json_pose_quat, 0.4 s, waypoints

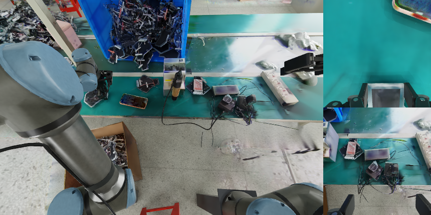R 374 -365 427, 47 0 -88, 1 -100 1, 88. L 565 397 18, -1 0 -100, -99 -17 1, 55. Camera 71 -4 738, 49 6 -87, 5 -100 -4
{"right": {"position": [0.374, -0.365, 0.427], "rotation": [0.003, 0.970, 0.007, 0.243], "gripper": 0.088}, "left": {"position": [0.565, 0.397, 0.018], "rotation": [0.002, 0.764, -0.645, -0.003], "gripper": 0.055}}

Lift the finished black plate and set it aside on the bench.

{"left": {"position": [0.567, 0.398, 0.057], "rotation": [0.001, 0.764, -0.645, -0.002], "gripper": 0.040}}
